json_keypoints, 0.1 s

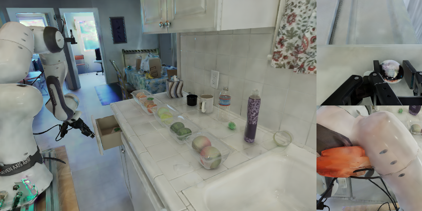R 294 443 -133, 54 -6 -84, 11 99 0, 36. Camera 166 -698 489, 46 80 -38, 85 -52 -6
{"arm": {"points": [229.4, 450.3, -32.1, 291.0, 415.6, -132.9, 297.1, 470.9, -132.9]}}

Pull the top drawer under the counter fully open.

{"arm": {"points": [148.6, 459.8, -26.1, 204.5, 443.0, -131.4, 206.9, 462.8, -131.5]}}
